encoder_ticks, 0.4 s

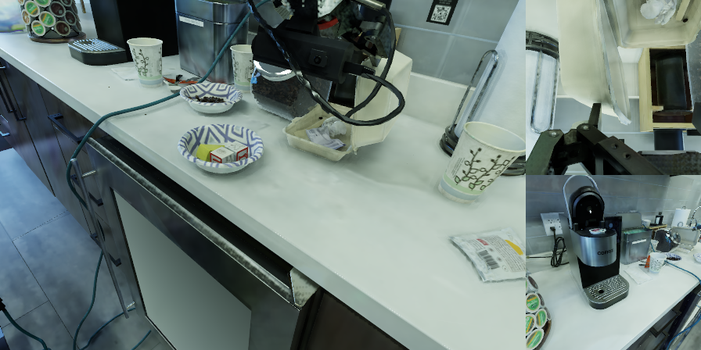R joints -70 41 45 -91 36 165 -79, 716 -451 190, 82 0 -57, -1 100 -2, 84. Camera 218 -685 302, 64 52 -57, 67 -74 7
1246,2509,2558,1009,2458,3923,1153,84

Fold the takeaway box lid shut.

1269,2422,2536,951,2456,3904,1233,62
